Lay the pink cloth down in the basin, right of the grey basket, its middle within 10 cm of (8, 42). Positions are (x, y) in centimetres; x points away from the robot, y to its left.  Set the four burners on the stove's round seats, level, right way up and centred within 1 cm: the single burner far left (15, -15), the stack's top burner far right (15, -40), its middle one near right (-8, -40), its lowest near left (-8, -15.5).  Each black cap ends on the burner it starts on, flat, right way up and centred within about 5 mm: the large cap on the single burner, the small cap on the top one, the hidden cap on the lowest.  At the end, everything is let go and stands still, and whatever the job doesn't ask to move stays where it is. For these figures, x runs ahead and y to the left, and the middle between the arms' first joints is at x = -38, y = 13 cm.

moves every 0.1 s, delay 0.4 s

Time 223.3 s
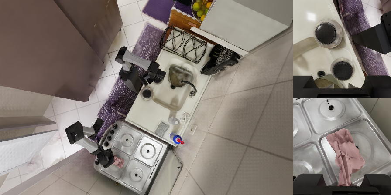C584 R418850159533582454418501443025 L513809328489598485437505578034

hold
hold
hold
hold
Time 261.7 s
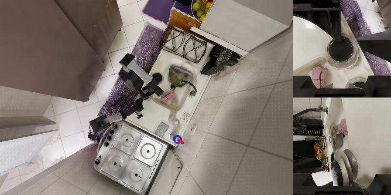C584 R488835286576539552468592478045 L510820304483598488444501583037

R499501499500500500490
R497505498499500502490
R497505498499500502495
R497506498499500502490
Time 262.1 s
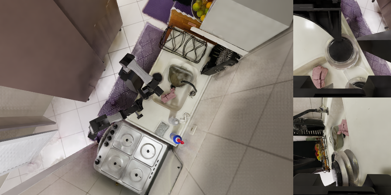C584 R489834287577538552469593479028 L510820304483598488444501583037

R497507498498500502495
R497507498498500502495
R497500498500500500495
R496492498503500497505
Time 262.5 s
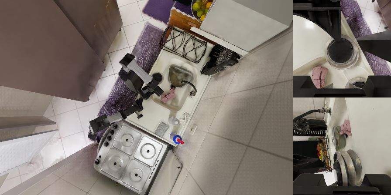C584 R489833287577536552470593480024 L510820304483598488444501583037

R495487497503500496500
R494482496503499495500
R495476497503499495500
R496471497503499495500
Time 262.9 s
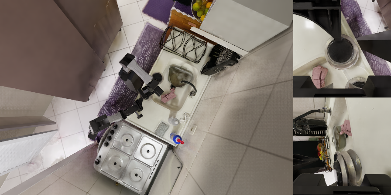C584 R489833287577536552470593480024 L510820304483598488444501583037

R498469499503499495500
R499470499503499495500
R500477500502499496505
R501482500502499496500
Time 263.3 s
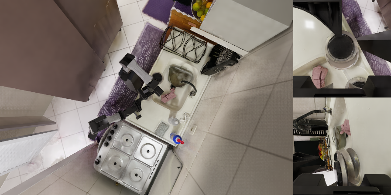C584 R486832285578534553472594481024 L510820304483598488444501583037

R502483501502499496500
R502483501502499496500
R502483501502499496500
R502483501502499496500
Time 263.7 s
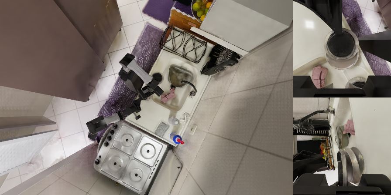C584 R485829285578533553473595482021 L510820304483598488444501583037

R502484501502499496500
R502486501502500496500
R502491500502500497505
R503491500502500497500
R503491501502500497500
R502492501501500497500
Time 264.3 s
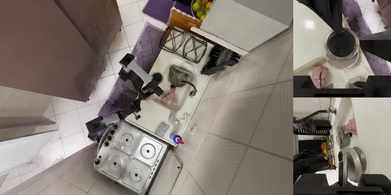C584 R485827285578532553474595482020 L510820304483598488444501583037

R502492502501500497500
R502492502501500497500
R502493502
R502495501
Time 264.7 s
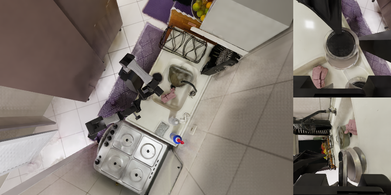C584 R485827285578532553474595483020 L510820304483598488444501583037

R501496501
R501497501
R501498501
hold
